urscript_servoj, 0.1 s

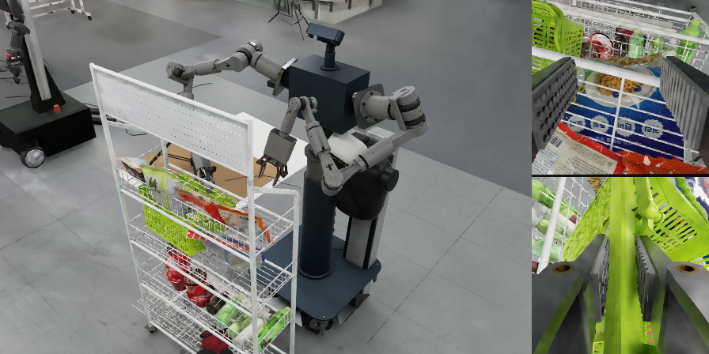R joints -95 39 48 -100 9 -25 -28, 363 -287 -71, 45 81 -36, 59 3 81, 15. L joints 14 103 -49 -104 -57 118 61, 336 22 125, 18 -21 -96, -23 94 -25, 53. Camera 1488 1054 1192, -61 -55 -56, -67 74 0
servoj([-1.6639, 0.6880, 0.8426, -1.7475, 0.1595, -0.4387, -0.4838]) # right
rq_move(207) # right
servoj([0.2447, 1.7975, -0.8509, -1.8215, -0.9912, 2.0600, 1.0597]) # left
rq_move(88) # left

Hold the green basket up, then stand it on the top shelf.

servoj([-1.7777, 0.6824, 0.8794, -1.8053, 0.1632, -0.4590, -0.5810]) # right
rq_move(255) # right
servoj([0.3818, 1.8129, -0.7027, -1.8192, -0.8342, 1.9000, 1.0873]) # left
rq_move(82) # left
